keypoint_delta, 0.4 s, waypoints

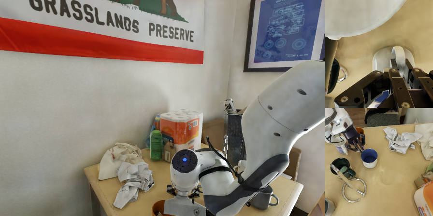R 98 514 586, 10 83 56, -98 0 18, 15. Camera 573, 0 21 98, 100 -2 0

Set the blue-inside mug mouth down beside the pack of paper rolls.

R505448510474509492502510483
